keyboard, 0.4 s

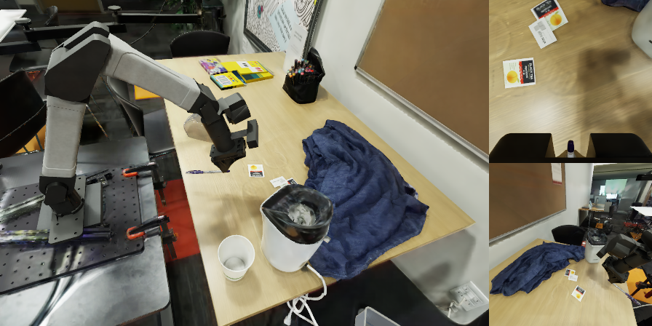R -25 548 504, 39 92 -1, -4 0 -100, 6. Camera 662, 5 72 70, 100 -7 0

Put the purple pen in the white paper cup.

> d12 r41 s55 k3 e7 l13 x6
